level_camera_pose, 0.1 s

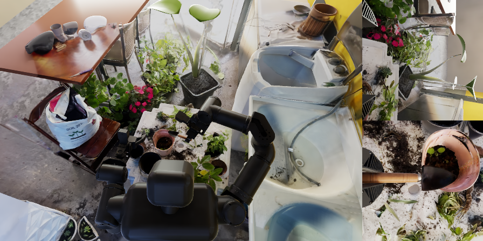R 71 1040 581, -20 98 10, 51 2 86, 16. L -236 998 628, 17 29 94, 98 0 -17, 94. Camera 1257, 2 82 57, 100 -3 0
R518760395480598510551502586016 L441750407517529594598500483094

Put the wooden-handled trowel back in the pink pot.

R509760396485598508547500588000
